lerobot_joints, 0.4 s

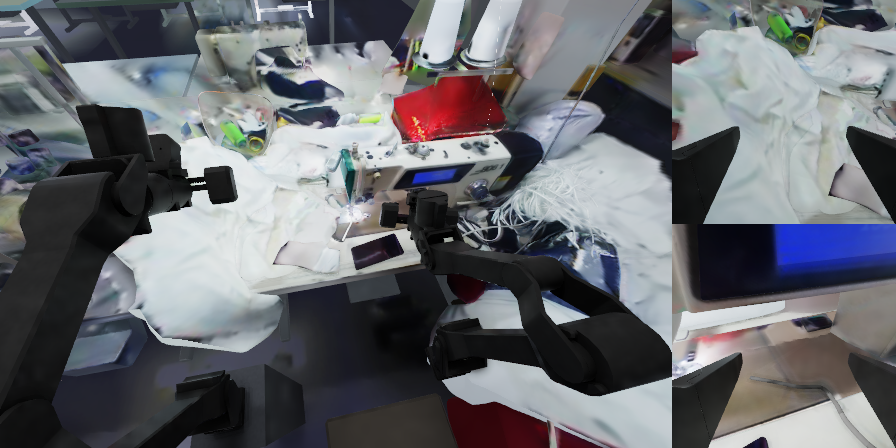R joints 0 77 22 29 14 8, 362 -271 101, 87 -24 -43, -28 -96 -2, 86. L joints -1 71 73 -44 0 0, 354 224 276, 75 -1 -66, -2 -100 0, 86. Camera -33 17 624, 58 -11 -81, -19 -98 0
{"right_j1.pos": 0.2, "right_j2.pos": 76.9, "right_j3.pos": 22.2, "right_j4.pos": 28.6, "right_j5.pos": 13.9, "right_j6.pos": 8.3, "right_grip.pos": 100, "left_j1.pos": -1.1, "left_j2.pos": 70.7, "left_j3.pos": 73.5, "left_j4.pos": -44.2, "left_j5.pos": -0.1, "left_j6.pos": -0.1, "left_grip.pos": 100}

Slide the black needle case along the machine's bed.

{"right_j1.pos": -7.1, "right_j2.pos": 96.5, "right_j3.pos": 23.5, "right_j4.pos": 52.6, "right_j5.pos": 8.2, "right_j6.pos": 4.4, "right_grip.pos": 100, "left_j1.pos": -1.1, "left_j2.pos": 70.7, "left_j3.pos": 73.5, "left_j4.pos": -44.2, "left_j5.pos": -0.1, "left_j6.pos": -0.1, "left_grip.pos": 100}
